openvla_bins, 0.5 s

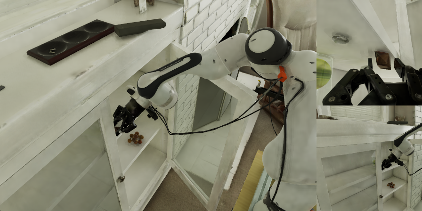R -192 108 1026, -67 72 16, 52 62 -59, 43. Camera 1088, 0 -74 -67

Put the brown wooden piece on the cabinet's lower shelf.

128 128 128 128 128 129 0
